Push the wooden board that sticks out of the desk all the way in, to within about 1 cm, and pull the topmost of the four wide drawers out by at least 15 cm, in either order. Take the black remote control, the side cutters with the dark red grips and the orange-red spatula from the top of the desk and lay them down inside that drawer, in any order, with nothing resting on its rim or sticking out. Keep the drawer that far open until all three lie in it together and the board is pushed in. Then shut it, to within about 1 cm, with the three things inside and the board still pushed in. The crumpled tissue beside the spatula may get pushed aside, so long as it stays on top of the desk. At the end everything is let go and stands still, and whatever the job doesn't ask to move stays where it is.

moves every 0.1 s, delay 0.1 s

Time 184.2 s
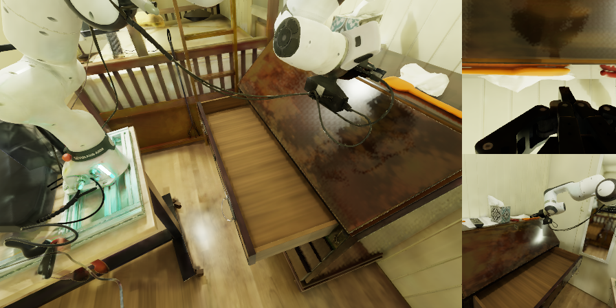C546 R600561382586541531466501594000e441500365

R530520499501502498500
R523518498
R518515497
R515511496
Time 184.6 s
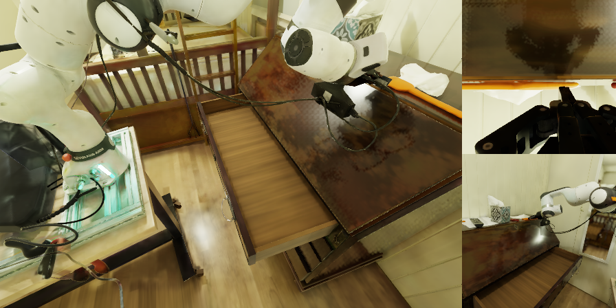C546 R605566383586541531466500594000e446508367

R513507496
R511505496
R510504496
R510505497
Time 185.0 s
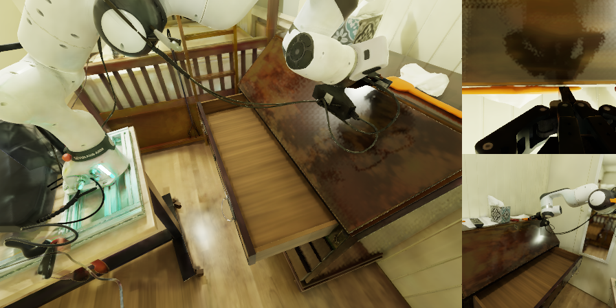C546 R606567383586540531466500594000e447510367

R509506497
R509505497
R500500500500500500500
hold
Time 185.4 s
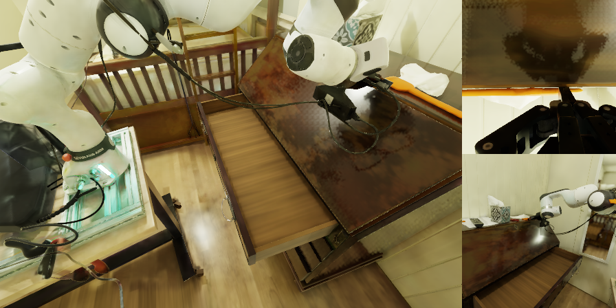C546 R607568383586540531466500594000e447511367

hold
hold
R504500500
R509500499
R513500500500501499500
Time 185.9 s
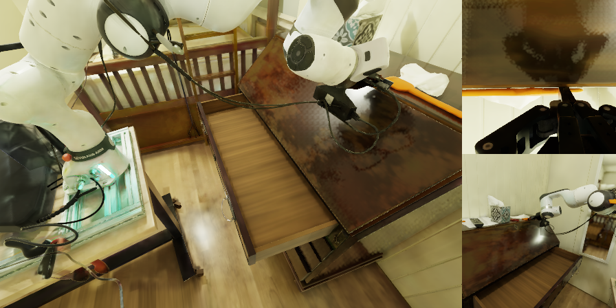C546 R607568383586540531466500594000e447512367

R517500500
R518500504
R518500506
R518500508
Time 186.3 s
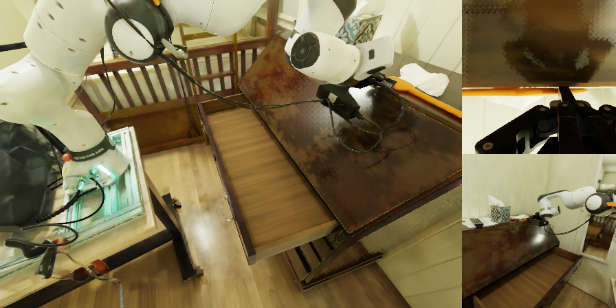C546 R610568383586541530467500595000e448515369

R519500509
R520500508
R520500506
R521500505
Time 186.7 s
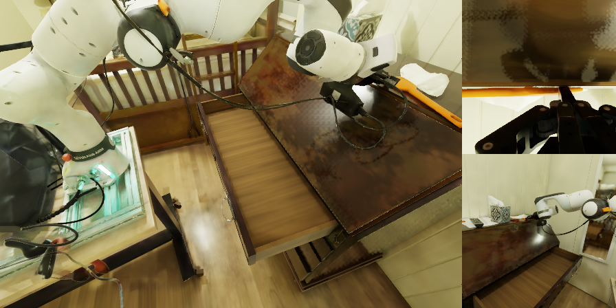C546 R614568386587541529468500595000e450522372

R521500503
R519501502
R517501501
R513500500
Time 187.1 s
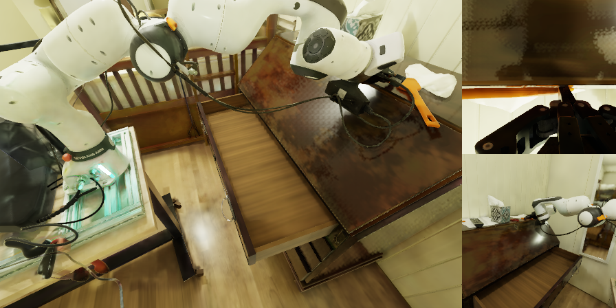C546 R618568387586541529468500595000e451531374

R509500499
R506500499
R504500498
R503500498
